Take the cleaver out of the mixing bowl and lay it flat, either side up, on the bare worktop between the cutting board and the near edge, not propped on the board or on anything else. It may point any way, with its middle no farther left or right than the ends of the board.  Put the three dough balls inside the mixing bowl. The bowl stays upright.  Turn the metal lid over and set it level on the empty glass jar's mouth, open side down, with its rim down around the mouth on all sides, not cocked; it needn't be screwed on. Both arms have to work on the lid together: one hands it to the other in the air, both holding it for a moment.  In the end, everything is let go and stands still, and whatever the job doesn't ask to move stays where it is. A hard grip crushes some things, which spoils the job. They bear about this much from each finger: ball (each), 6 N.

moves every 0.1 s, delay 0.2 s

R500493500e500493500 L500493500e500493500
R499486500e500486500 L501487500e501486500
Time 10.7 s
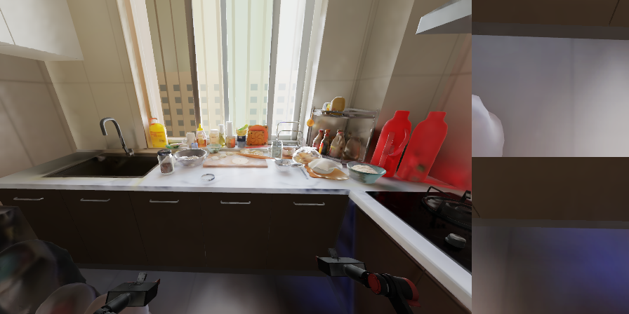C521 R604679383501566575600500498071e606641257 L405693368500567574600500500070e400644241 E500521

R499482500e500482500 L501483500e501482500
R500482500e500482500 L501483500e500482500
R500482499e500482500 L501483500e500482500
R499482499e500482499 L500483499e500482500
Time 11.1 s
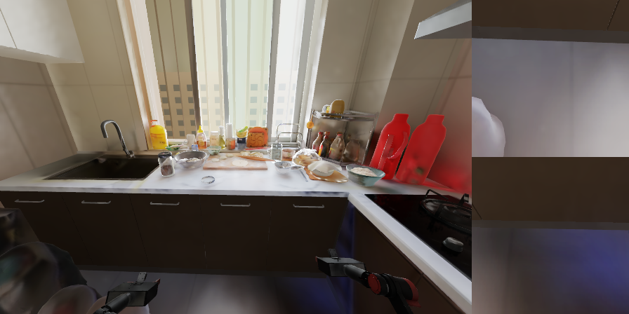C521 R602677384502566575600500498071e603639258 L403691371500567574600500500070e397642244 E500521

R499482500e500482500 L500483499e501482500
R499482500e500482500 L501483500e501483500
R500482500e500482500 L501483500e500483500
R500482500e500482500 L501483500e500482500
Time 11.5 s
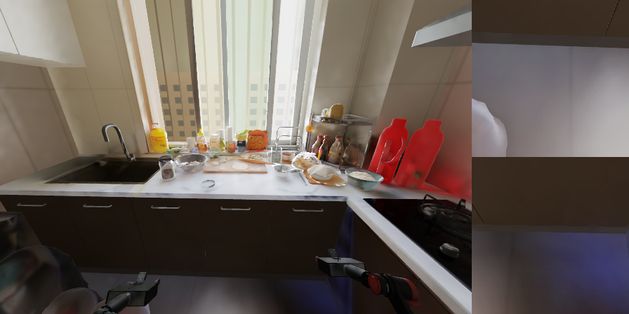C521 R603681383501566575600500499071e606643257 L404695366499567574600500501070e400646240 E500521

R499482500e500482500 L501483500e500482500
R499482500e500482500 L500483500e501482500
R500482500e500482500 L500483500e501482500
R500482500e500482500 L501483500e500482500
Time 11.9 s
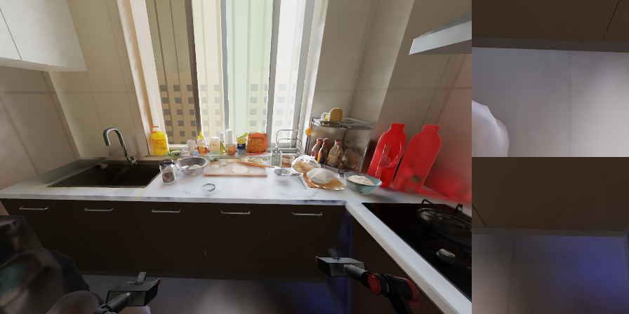C521 R603680382501566575600500498071e605643256 L403694368500567574600500500070e399646241 E500521

R499482500e500483500 L501483500e500482500
R499482499e500483499 L501483499e500482500
R500482499e500482499 L501483499e501482500
R500482500e500482500 L501483500e501482500
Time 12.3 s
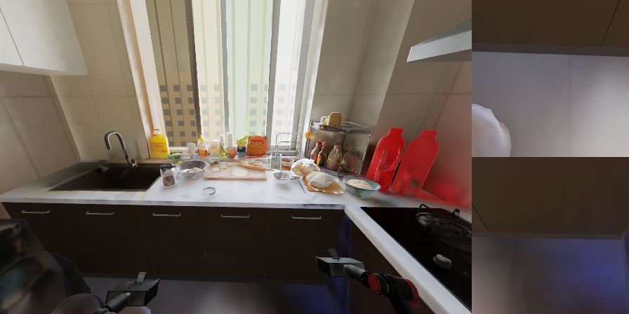C521 R604677383501566575600500499071e606639257 L405690367499567574600500501070e401642241 E500521

R499482500e500482500 L500482500e500482500
R499482500e500482500 L500483500e500482500
R500482500e500482500 L501483500e501482500
R500482500e500482500 L501483500e501483500
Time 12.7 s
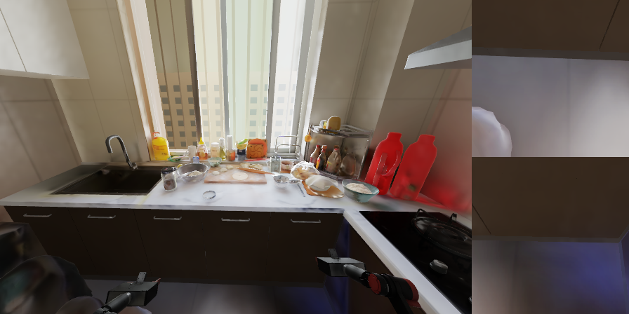C521 R599674384501566575600500498071e602636258 L400688369500567574600500501070e396639243 E500521

R499482500e500483500 L501483500e500483500
R499483500e500483500 L500484499e500483500
R500490499e500490499 L500490499e500490500
R500496500e500496500 L501497500e500496500
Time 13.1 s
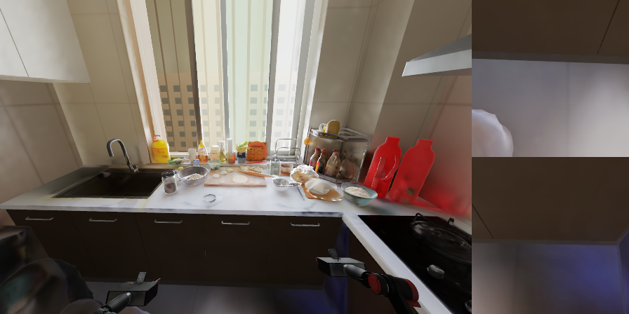C521 R601679385501566575600500498071e603642259 L402693370500567574600500501070e397645244 E500521

Re500499500 Le501500500
Re500500500 Le501500500
Re500500499 Le500500500
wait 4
R496494498501499501500 L499494498499501500500
R493489496502498502500 L498489495498503501500
R486479492504496504500 L495479491497506502500
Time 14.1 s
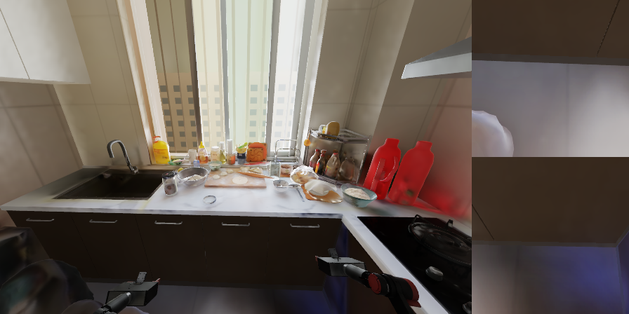C521 R603679383501566575600501498071e605642256 L404693369500567574600500500070e398645242 E500521

R481471488506495506500 L493471487495508502500
R474461485508493508500 L491460483493511503500
R469454482509491509500 L490452479492513504500
R468450481509491509500 L488448478492514504500
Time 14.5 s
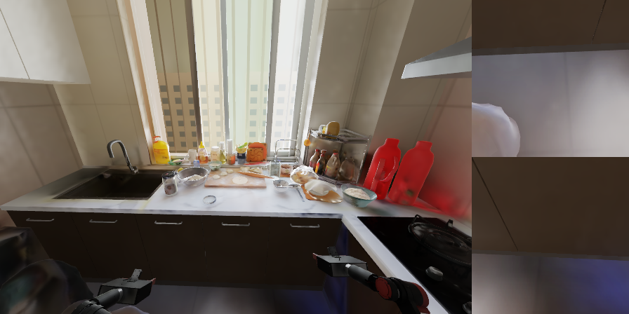C521 R596669379492560580600508505071e606643251 L402684364506572569599502490070e387643244 E500521

R468450481509491509500 L488447478491514504500
R467450481510491510500 L487446478491514504500
R467450480510491510500 L488446478492515504500
R467449480510490510500 L488445477492515504500
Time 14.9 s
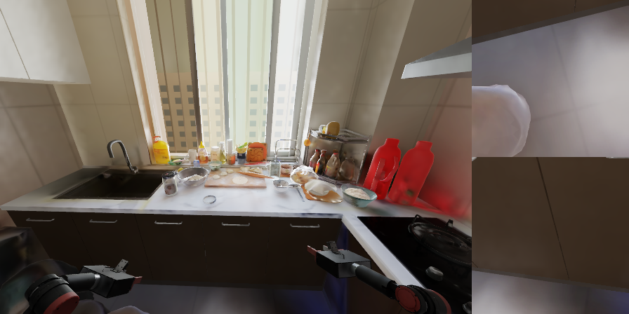C521 R582648372473546585596520520071e609644244 L398662354515581557595505469070e367634253 E500521

R468449481509490509500 L487445477492514504500
R468450481509491509500 L487445478492514504500
R467449480510491510500 L488445478491514504500
R467450480510491510500 L488446479492514504500
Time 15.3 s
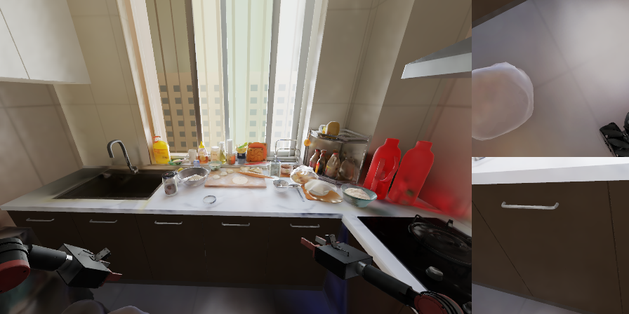C521 R568626364456528585589528537071e610644241 L393640344521588542586505448070e351618265 E500521

R468451481509491510500 L488446480493514504500
R473457484508492508500 L490455482494512504500
R478464487507494506500 L491463485495509503500
R484475491505496505500 L494474490496506502500
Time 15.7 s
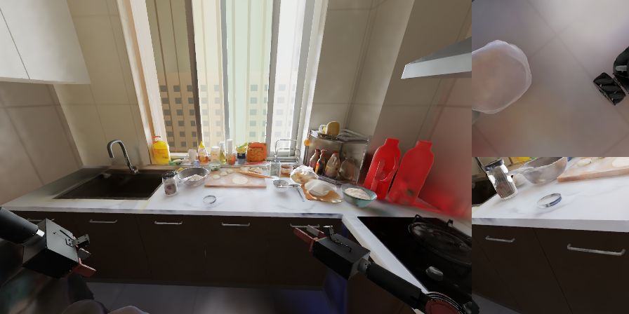C521 R555606356443509581579534552071e608644241 L388618335522594527573502432070e343599276 E500521

R490484494503497503500 L496482494498504501500
R495493497 L498492497
R499497500 L500498500
hold
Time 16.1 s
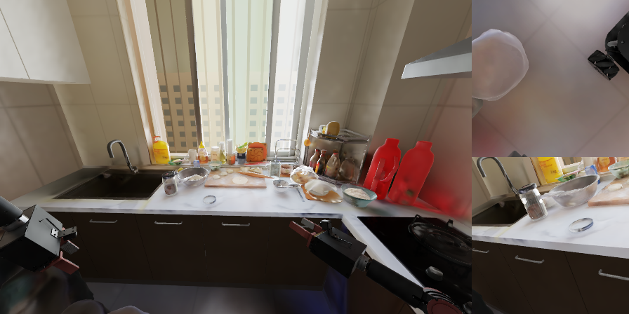C521 R549596353438501578574535558071e606644243 L386609331522595521567501426070e340589280 E500521

hold
E560645
E560645
E524602
